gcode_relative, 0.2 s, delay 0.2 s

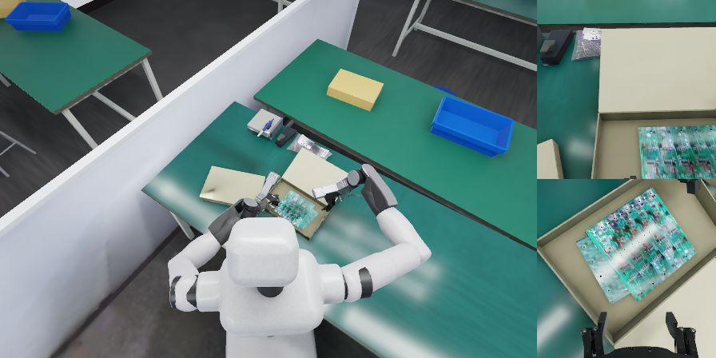R 434 -264 91, 8 40 -91, 96 21 18, 70. L 485 -59 62, 57 -48 -67, -64 -77 0, 0. Camera -154 14 1256, 53 -3 -85, -5 -100 0

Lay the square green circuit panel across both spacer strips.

T1 G91 G1 X-3.7 Y10.6 Z-3.0 A-4.7 B-1.0 C6.8 S70.4
T2 G91 G1 X1.7 Y-2.5 Z-5.4
